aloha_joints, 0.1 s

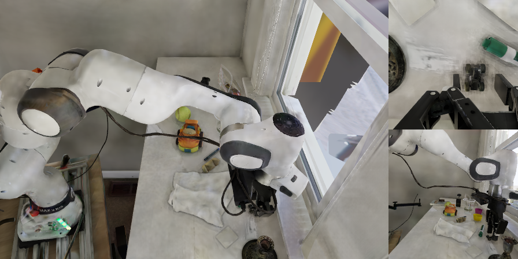R joints -27 24 2 -93 0 117 -11, 601 -288 23, -3 1 -100, 25 97 1, 49. Camera 300 -603 742, 22 67 -71, 95 -32 0
[-0.473, 0.424, 0.027, -1.630, 0.001, 2.049, -0.185, 0.56]

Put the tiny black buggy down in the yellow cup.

[-0.473, 0.417, 0.027, -1.686, 0.001, 2.123, -0.185, 0.56]
